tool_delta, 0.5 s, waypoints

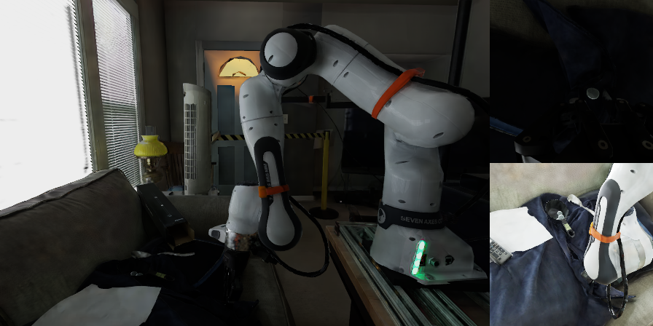R -48 492 599, -17 98 -5, 23 -1 -97, 30. Camera 535, 0 16 99, 100 0 0

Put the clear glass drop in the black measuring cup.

R501499507501501501500
